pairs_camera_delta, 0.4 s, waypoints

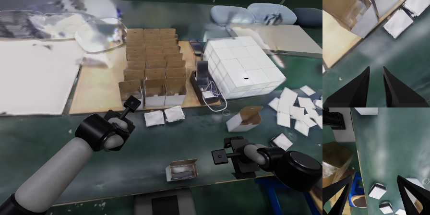R 265 199 536, -9 49 86, -9 -87 49, 89. L -147 63 543, -3 3 100, 82 57 1, 25. Camera 694, 10 -49 -87

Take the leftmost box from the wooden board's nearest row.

R: position x=+1 y=-1 z=+1 | L: position x=-14 y=-64 z=+39 rotation rx=+13.6 ry=-3.2 rz=-25.2 grip=+1
